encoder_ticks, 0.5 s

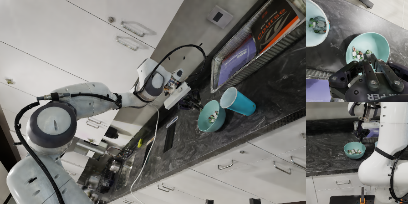R joints -5 27 10 -110 7 133 -26, 604 83 148, -8 16 -98, -40 90 18, 15. Camera 73 -539 541, 57 80 -21, 24 -40 -88
1991,2353,2166,795,2131,3560,1754,15

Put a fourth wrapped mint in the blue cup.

1973,2301,2115,737,2085,3595,1766,0
